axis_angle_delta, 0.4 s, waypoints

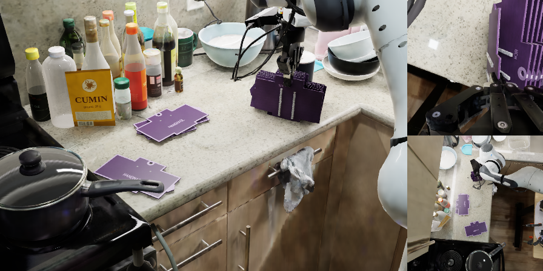R 635 -339 113, -5 6 -100, 38 -92 -8, 3. Camera -243 638 764, 66 -52 -54, -62 -78 0

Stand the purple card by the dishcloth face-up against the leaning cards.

position: 1.1 1.0 -0.3; rotation: 0.94 -0.33 0.06 2.3; gripper: 0.0
